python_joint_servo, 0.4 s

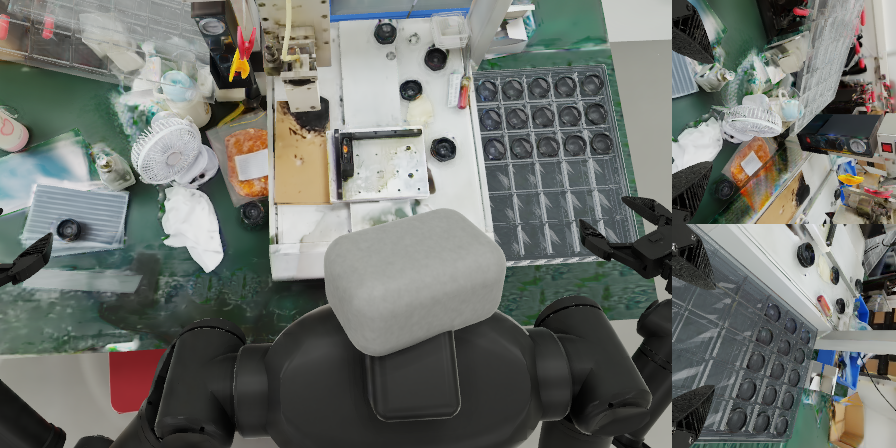R joints 33 -8 -60 -139 -2 42 78, 264 -445 223, 74 31 -60, 39 -92 1, 92. L joints 33 37 79 -119 14 49 -90, 269 559 349, 72 -39 -58, -47 -88 1, 92. Camera 63 69 1137, 21 -1 -98, -6 -100 0
right.servo_j([0.572, -0.135, -1.051, -2.429, -0.028, 0.732, 1.363])
right.gripper.move(0.092)
left.servo_j([0.583, 0.652, 1.374, -2.076, 0.248, 0.857, -1.574])
left.gripper.move(0.092)

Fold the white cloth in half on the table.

left.servo_j([0.639, 0.597, 1.320, -2.172, 0.211, 0.802, -1.565])
left.gripper.move(0.076)
